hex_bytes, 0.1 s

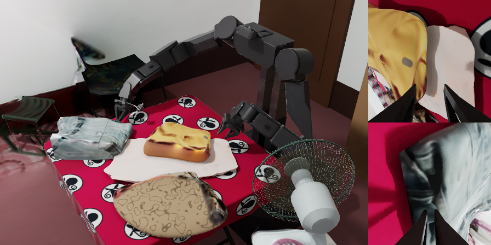R -326 1182 1751, -33 71 -63, -30 -71 -64, 9. L 174 1132 1558, -57 82 4, 82 57 -6, 39. Camera 1230, 0 56 83, 100 0 0

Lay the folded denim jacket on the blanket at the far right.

7FB7FD803800800800FFF8008008008008008009DE
